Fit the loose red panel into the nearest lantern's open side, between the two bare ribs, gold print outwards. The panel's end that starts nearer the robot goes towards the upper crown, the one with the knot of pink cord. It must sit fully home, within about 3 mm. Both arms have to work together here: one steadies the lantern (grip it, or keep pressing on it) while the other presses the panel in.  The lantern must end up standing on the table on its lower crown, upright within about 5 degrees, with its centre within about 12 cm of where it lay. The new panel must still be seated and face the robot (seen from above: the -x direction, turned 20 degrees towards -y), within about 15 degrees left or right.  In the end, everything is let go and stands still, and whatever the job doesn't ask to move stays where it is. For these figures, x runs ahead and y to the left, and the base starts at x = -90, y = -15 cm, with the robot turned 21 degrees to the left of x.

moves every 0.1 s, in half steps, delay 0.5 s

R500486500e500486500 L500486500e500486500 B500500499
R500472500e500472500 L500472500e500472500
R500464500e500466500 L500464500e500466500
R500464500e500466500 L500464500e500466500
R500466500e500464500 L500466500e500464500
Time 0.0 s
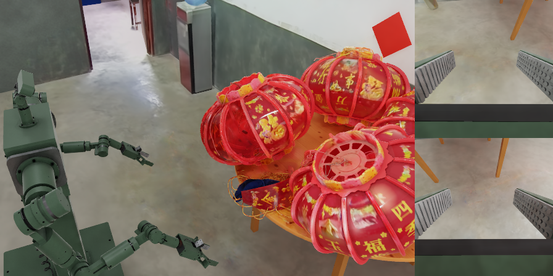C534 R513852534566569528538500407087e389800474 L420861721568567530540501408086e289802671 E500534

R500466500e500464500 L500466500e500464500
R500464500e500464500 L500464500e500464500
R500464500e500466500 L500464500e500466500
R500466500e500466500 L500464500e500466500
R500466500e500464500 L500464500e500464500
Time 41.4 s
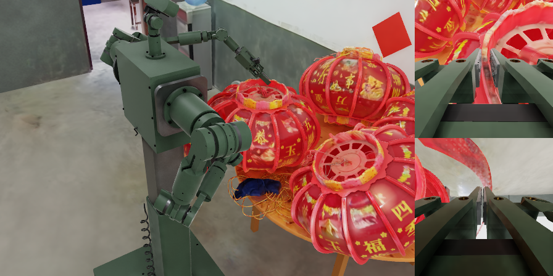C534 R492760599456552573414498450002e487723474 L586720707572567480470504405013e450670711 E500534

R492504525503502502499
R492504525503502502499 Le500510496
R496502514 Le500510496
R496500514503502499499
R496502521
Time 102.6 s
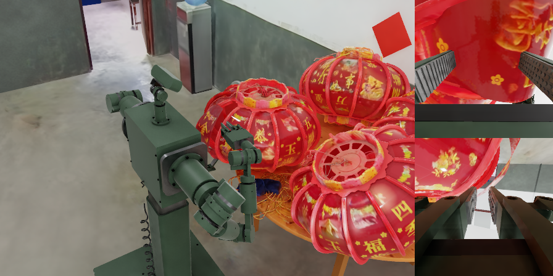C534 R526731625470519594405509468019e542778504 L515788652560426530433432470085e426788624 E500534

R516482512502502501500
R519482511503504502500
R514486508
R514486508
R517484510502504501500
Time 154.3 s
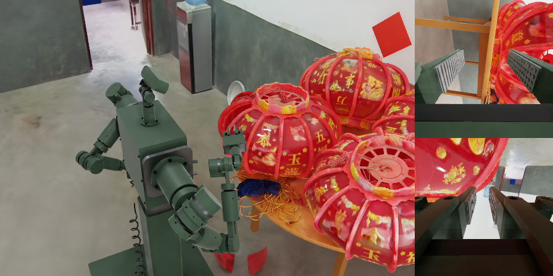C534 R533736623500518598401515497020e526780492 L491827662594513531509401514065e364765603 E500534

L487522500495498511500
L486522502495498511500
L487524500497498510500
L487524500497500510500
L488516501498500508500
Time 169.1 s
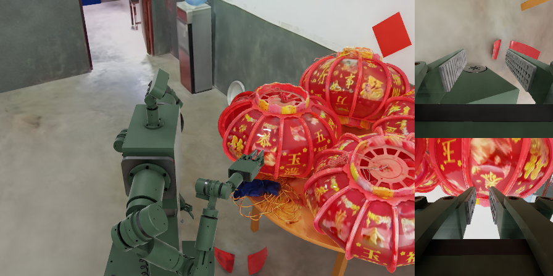C534 R560736574545518588411515543020e493780461 L479912647541591506591459501060e403770656 E500534

B502500479
B502500479
B502500479
B502500479
B502500479
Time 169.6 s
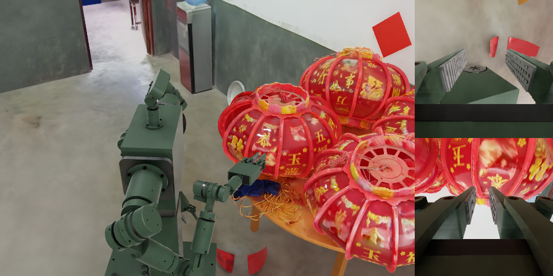C534 R562736569549518585413515547020e490780458 L484912645541591505591459497060e408770658 E500534

B503500480
B503500479
B502500485
B502500491
B501500495
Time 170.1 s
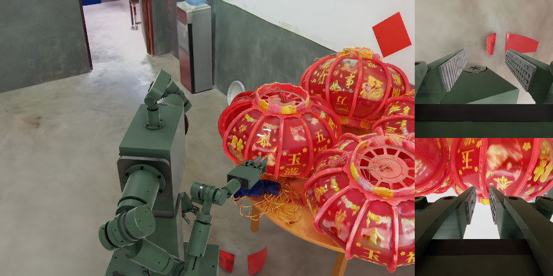C534 R563736563553518583415515551020e486780456 L488912643542591503591459493060e413770659 E500534

hold
hold
hold
R500512500e504512497 L500514500e503514504
R500526500e504526497 L500528500e503528504
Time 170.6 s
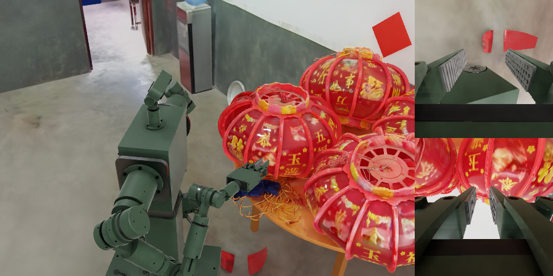C534 R563736559556518581417515554020e483780455 L492912641542591501590459490060e418771660 E500534

R500534500e509536503 L502530500e494536503
R500536500e509540505 L500536500e494540503
R500534500e504538501 L500536500e498538500
R500534500e511538504 L502532500e494540501
R500536500e509542505 L498536500e494542501
R500536500e505538503 L498536500e498538500
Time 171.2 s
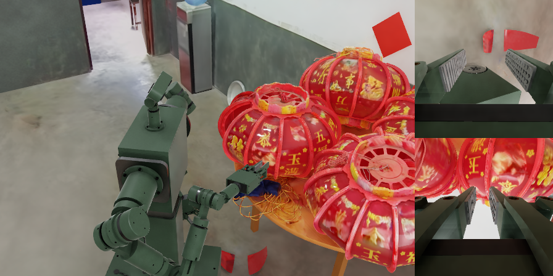C534 R563741559556518581417515554020e482784454 L492917641542591501590459490060e418775661 E500534

R500534500e502536502 L498536500e500536500
R500522500e509526503 L502520500e496526501
R500512500e509516503 L500514500e496518501
R500506500e509510503 L500506500e496510501
R500506500e509512505 L500506500e494510501
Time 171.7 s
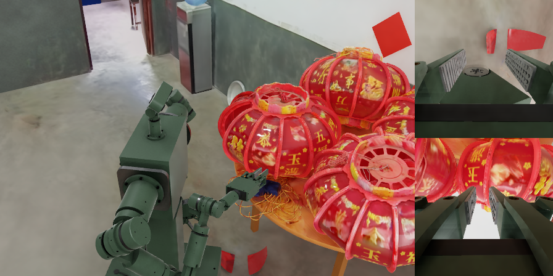C534 R563750559556518581417515554020e482792454 L492926641542591501590459489060e418783661 E500534

R500506500e511512504 L500506500e492512503
R500506500e504510501 L498508500e498510500
R500506500e502506502 L500506500e500506500
R500506500e502508502 L500506500e498508500
R500506500e504508501 L500506500e498508500
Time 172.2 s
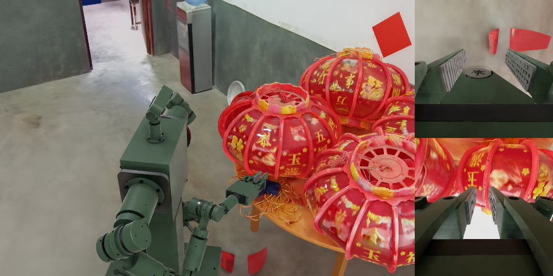C534 R563752559556518581417515554020e482795454 L493928641542591501590459489060e419786661 E500534

R500506500e507510503 L500506500e496510501
R500508500e509510503 L500504500e494510501
R500508500e509512503 L500506500e494512501
R500506500e511512504 L500506500e494512501
R500506500e504508501 L498508500e498510500
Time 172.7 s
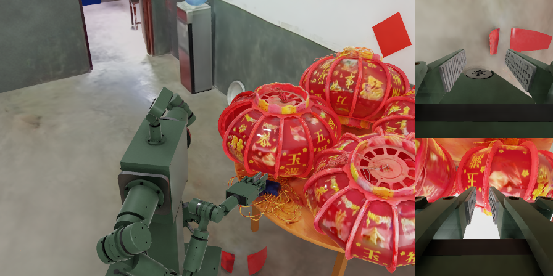C534 R563753559556518581417515554020e482797454 L492930641542591501590459489060e418788661 E500534

R500506500e502506502 L500506500e500506500
R500506500e502506502 L500506500e500508500
R500506500e505508503 L500506500e498508502
R500506500e507508503 L500506500e496510501
R500504500e509508503 Le496508501
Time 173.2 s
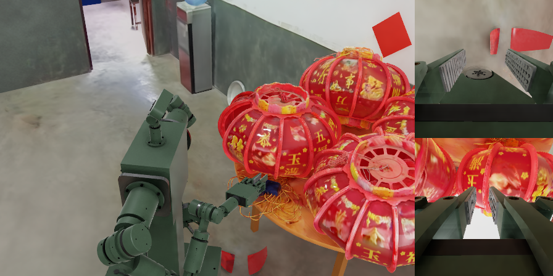C534 R563755559556518581417515554020e482798454 L492931641542591501590459489060e418789661 E500534

Re509506505 Le494508501
Re509506505 Le494506501
Re509506505 Le494506501
Re509506505 Le494506501
Re511506502
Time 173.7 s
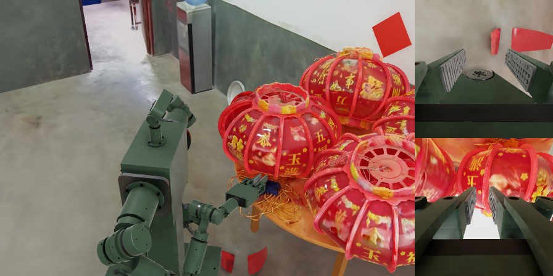C534 R563756559556518581417515554020e482799454 L492932641542591501590459489060e419790661 E507540

Re511506502
Re509506505
Re509506505
E810631
E810631
E764585
E694523
E622502
E550501
E510500
hold
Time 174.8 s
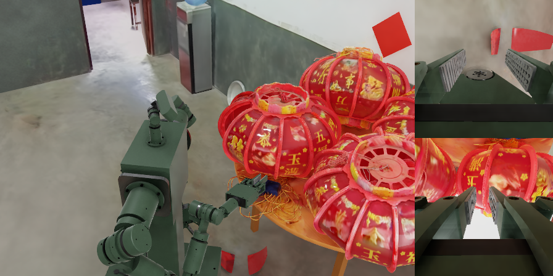C534 R563756559556518581417515554020e482799454 L492932641542591501590459489060e419790661 E535557

hold
R500504500e503502498 L500502500e502504506
R500506500e503504498 L500504500e502506506
R500506500e503506500 L500506500e501508502
R500506500e504506502 L500506500e500508500
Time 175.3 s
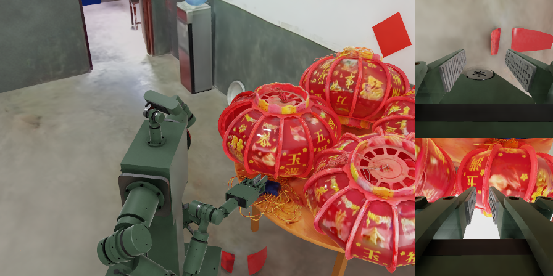C534 R563756559556518581417515554020e482799454 L492932641542591501590459489060e419790661 E562560

R500506500e506508501 L500506500e498510501
R500506500e507510502 L501506502e497510502
R500506500e507510502 L500506500e497512502
R500504500e510510503 L500506500e495510504
Re510508503 Le495510504
Re511508504 Le492508503
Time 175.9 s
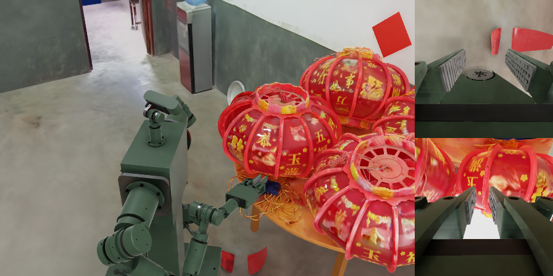C534 R563757559556518581417515554020e481799454 L492933641542591501590459489060e419791661 E562560

Re511508504 Le492508503
Re511508504 Le492508503
Re511508504 Le492508503
Re511508504 Le492508503
Re511508504 Le492508503
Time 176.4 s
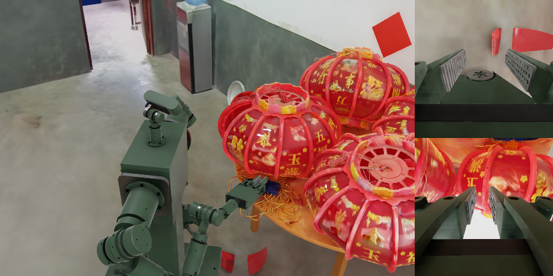C534 R563757559556518581417515554020e481800453 L492934641542591501590459489060e420791661 E562560

Re511508504 Le491508502
L509510498500500503500
L516518498
L519520498500500503500
L519522498
L516514498
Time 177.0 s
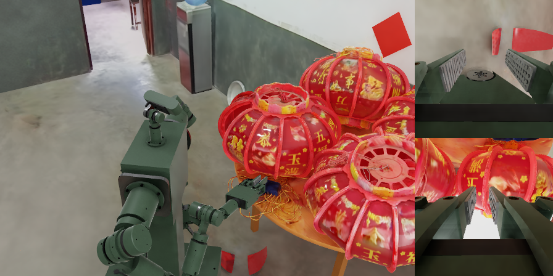C534 R563757559556518581417515554020e481800453 L492934642542591501590459489060e421792661 E562560

L514514499501500502500
L517520500501498504500
L520522497
L520522497
L514514499500500503500
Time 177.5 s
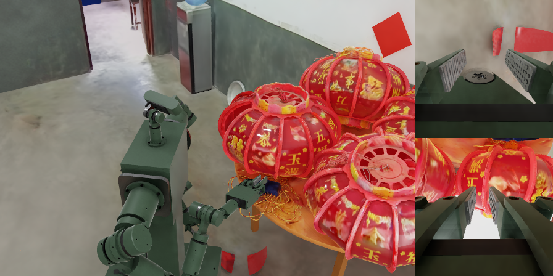C534 R563757559556518581417515554020e481800453 L496939641539592501591461490060e427796663 E562560

L514514499
L519520498
L519522498500500503500
L519522498
L517514500
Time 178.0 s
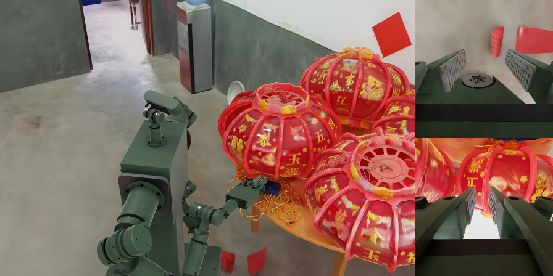C534 R563757559556518581417515554020e481800453 L500944641536593502593464491060e433800662 E562560

L514512499500498503500
L514516499
L517516500
L514516499501500502500
L512514499
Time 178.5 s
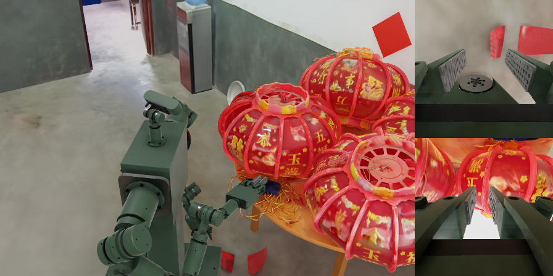C534 R563757559556518581417515554020e481800453 L505949640535594501593465490060e441804663 E562560

L510512497
L507508500500500503500
L507508500
L510510500
L509508498
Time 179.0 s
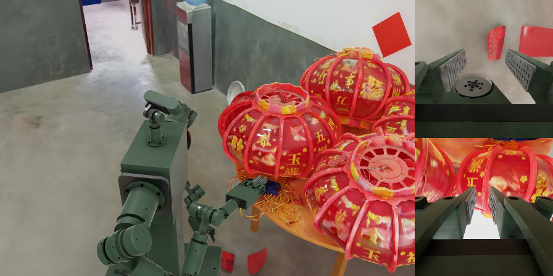C534 R563757559556518581417515554020e481800453 L508953640533594502594467491060e447806662 E562560

L507508500
L506508501
L504506499
L504506499500500503500
L504506499
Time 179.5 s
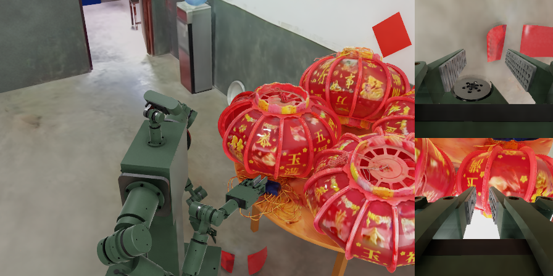C534 R563757559556518581417515554020e481800453 L510955640532595502594469491060e451808662 E562560

L507504500
L504504499
L503504500
L503504500
L504504499
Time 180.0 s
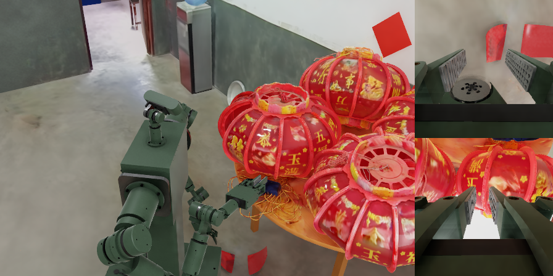C534 R563757559556518581417515554020e481800453 L511956640531595502595470491060e453808661 E562560

L504504499
L503504500
L503504500
L504504499
L504506499
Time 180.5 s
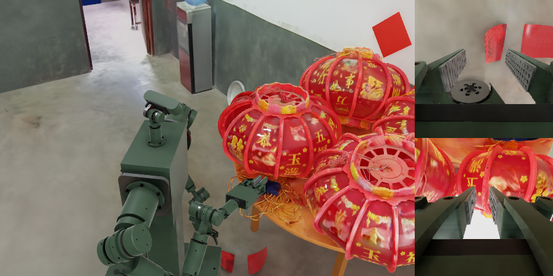C534 R563757559556518581417515554020e481800453 L512957640531595502595470491060e455809661 E562560

L503506500501498502500
hold
hold
hold
hold
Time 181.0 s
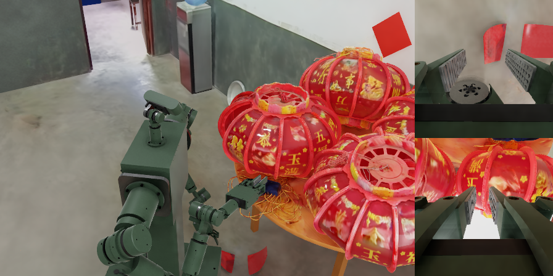C534 R563757559556518581417515554020e481800453 L513959640530595502595470491060e457809660 E562560

hold
L503512500
L507524500500500503500
L509518498
L509518498500500503492
L507524500500500503492
L510518500500500500494
L507518500501500502496
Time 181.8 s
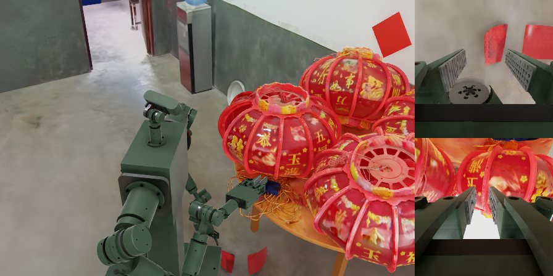C534 R563757559556518581417515554020e481800453 L514962640529596502595472491060e461810657 E562560

L507524500
L510518497
L511518494500500503494
L510524497498498504494
L508516501e551504492
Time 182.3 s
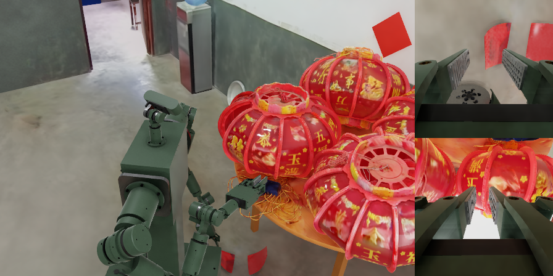C534 R563757559556518581417515554020e481800453 L515967641527596503596474491048e472812652 E562560

L507504500
L503502498
hold
Le513500500
hold
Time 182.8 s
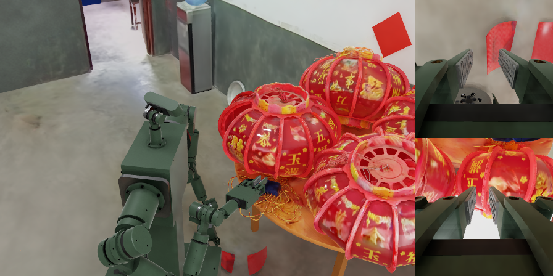C534 R563758559556518581417515554020e482801454 L516972640525597502597475493039e482812647 E562560

hold
hold
hold
hold
hold
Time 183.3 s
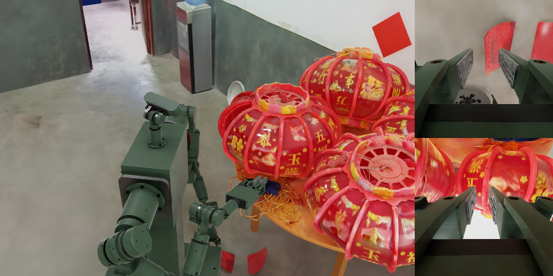C534 R563758559556518581417515554020e482801454 L517972640525597502597475492039e485812646 E562560

hold
hold
hold
hold
hold
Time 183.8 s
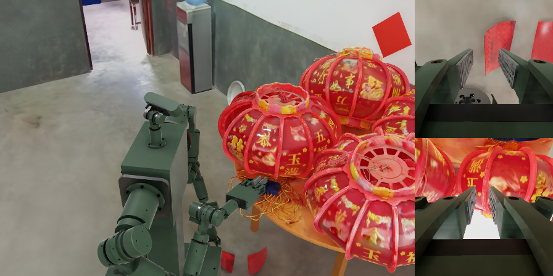C534 R563757559556518581417515554020e482801454 L517972640525597502597475492039e486812646 E562560

L500502500500500500461
L500502500500500500461
L500500500500502500474
L500502500500500500494
hold
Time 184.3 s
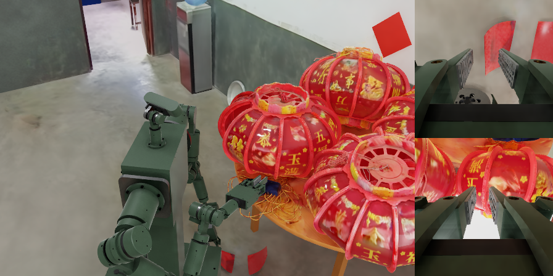C534 R563757559556518581417515554020e482801454 L517972640525597502597475492033e486812646 E562560

hold
hold
hold
hold
hold
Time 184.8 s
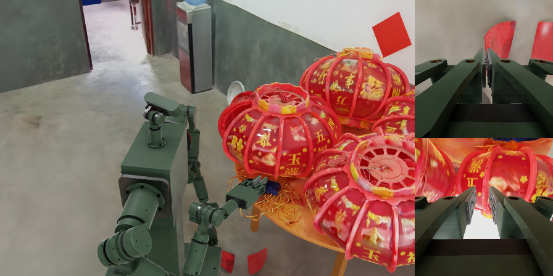C534 R563757559556518581417515554020e481800454 L517972640525597502597475492001e486811646 E562560

hold
L498490501
L497478502
L497470502
L497470502
R500504500 L497470502
R500508500 L495470504
R499510498 L495470504
R497510500 L495470504
R498510501 L497472502
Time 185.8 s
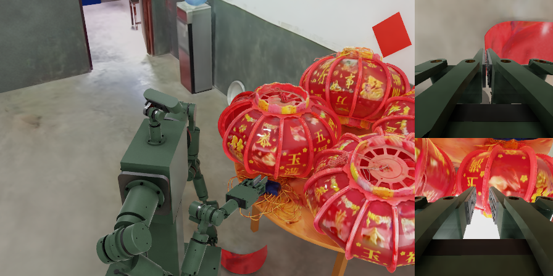C534 R563756559556518581417515554020e478797452 L516966640525597502597475492001e486806646 E562560

R500512500 L497472502
R500512500 L495470504
R497512500 L495470504
R499512498 L498482501
R500512500 L500494500
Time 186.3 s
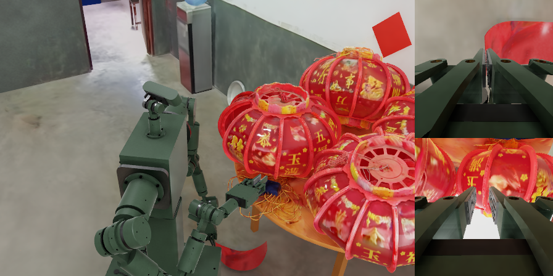C534 R563756559556518581417515554020e474792451 L516959641525597502597475492001e485800647 E562560

R500512500
R500510500
R500508500
R500504500
hold
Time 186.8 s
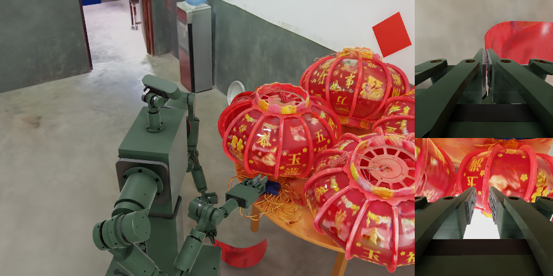C534 R563756559556518581417515554020e471789449 L515954642525597502597475492001e484795647 E562560

hold
hold
R500486500e503484498 L500486500e503484498
R500472500e503470498 L500472500e503470498
R500464500e502464499 L502464499e500464500
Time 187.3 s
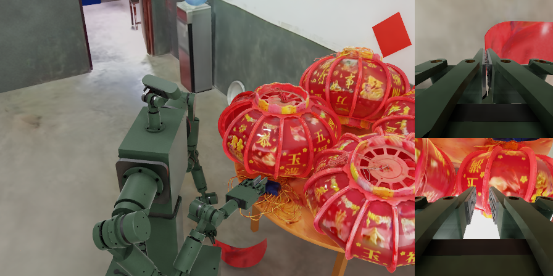C534 R563757559556518581417515554020e470787449 L515954642525597502597475492001e484793647 E562560

R500464500e503464500 L500464500e500464500
R500464500e503464500 L500464500e500464500
R500464500e501464502 L500464500e500464500
R500464500e501464502 L500464500e500464500
R500464500e503464500 L500466500e500466500
R500464500e503464500 L500466500e500466500
R500464500e501464502 L500464500e500464500
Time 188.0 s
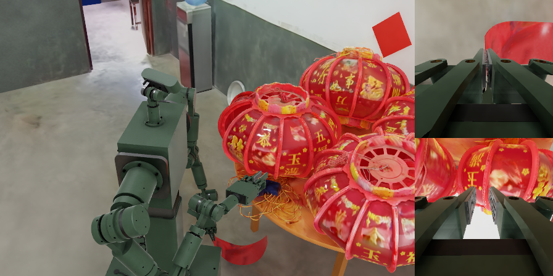C534 R563749559556518581417515554020e470780448 L515945642525597502597475492001e485786647 E562560

R500464500e501464502 L500464500e500464500
R500466500e501464502 L500466500e500466500
R500466500e501464502 L500466500e500466500
R500464500e501464502 L500464500e500464500
R500464500e501464502 L500464500e500464500
